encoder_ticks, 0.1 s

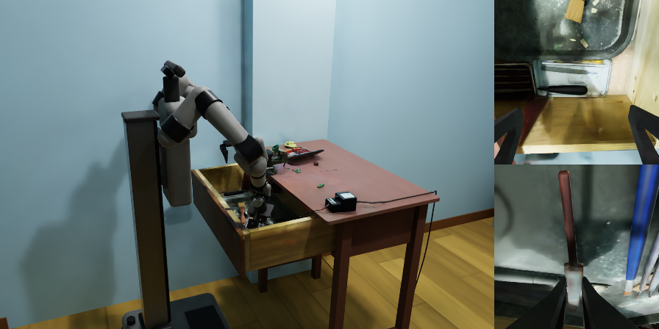R joints -45 45 -91 -97 -119 -21 -15, 336 -91 -160, 31 31 -90, -70 72 0, 13. L joints -55 73 -74 -142 -8 57 -58, 309 179 43, 2 0 -100, -100 2 -2, 89. Camera -359 -1634 722, 35 87 -34, 93 -37 0
1532,2560,1016,948,698,1812,1876,13,1423,2880,1204,433,1962,2700,1385,89

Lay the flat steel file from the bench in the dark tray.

1532,2560,1016,948,697,1812,1875,25,1423,2880,1204,433,1962,2700,1385,89
